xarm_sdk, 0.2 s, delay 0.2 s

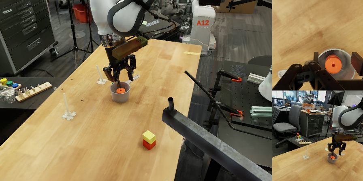R 574 145 103, -24 3 -97, 46 88 -9, 60. Camera 280 808 639, 27 -73 -62, -94 -35 0
arm.set_servo_cartesian([574.2, 144.9, 103.2, -174.9, -12.9, 151.3])
arm.set_gripper_position(576)

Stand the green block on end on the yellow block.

arm.set_servo_cartesian([658.6, 74.0, 82.1, -179.7, -22.3, 152.3])
arm.set_gripper_position(578)
